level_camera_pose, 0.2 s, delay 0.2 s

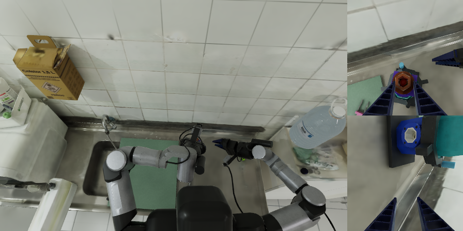R 235 1084 401, -73 59 34, -52 -81 29, 35. L 101 928 362, 24 71 66, 94 1 -34, 31. Camera 1170, -1 88 48, 100 1 0
R559771350427559534448419529035 L525732340524571566594501466031

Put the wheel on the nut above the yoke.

L524730339524571566594501466031
